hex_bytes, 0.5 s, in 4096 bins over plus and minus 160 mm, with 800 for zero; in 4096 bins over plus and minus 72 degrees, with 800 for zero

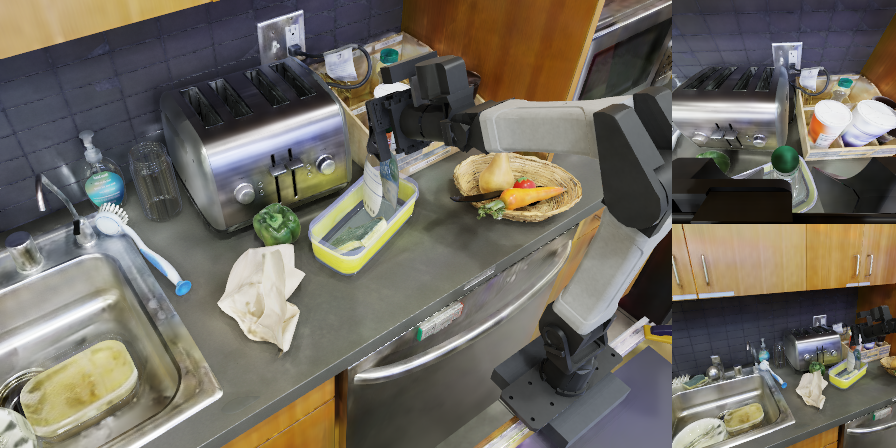R 93 614 815, -48 47 74, 84 0 54, 72. Camera 799, 0 71 71, 100 0 0

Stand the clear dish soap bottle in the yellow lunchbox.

939807615800804801071
